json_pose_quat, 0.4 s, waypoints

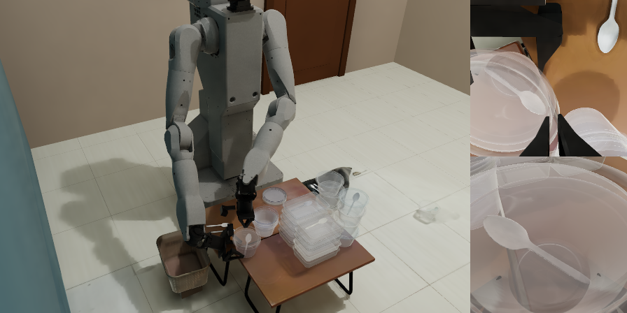R 584 -257 21, 34 84 -43, 92 -38 -1, 81. L 542 -211 103, 0 0 -100, -93 38 0, 7. Base. Camera 1663 -850 1338, -73 39 -56, 47 88 0
{"right": {"position": [0.584, -0.257, 0.021], "rotation": [0.302, -0.704, -0.466, -0.442], "gripper": 0.081}, "left": {"position": [0.542, -0.211, 0.103], "rotation": [0.002, -0.558, 0.830, -0.001], "gripper": 0.007}, "base": [0.000, 0.000, 0.000]}

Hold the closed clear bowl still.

{"right": {"position": [0.583, -0.259, 0.020], "rotation": [0.302, -0.705, -0.466, -0.441], "gripper": 0.090}, "left": {"position": [0.527, -0.215, 0.152], "rotation": [0.007, -0.559, 0.829, 0.003], "gripper": 0.004}}
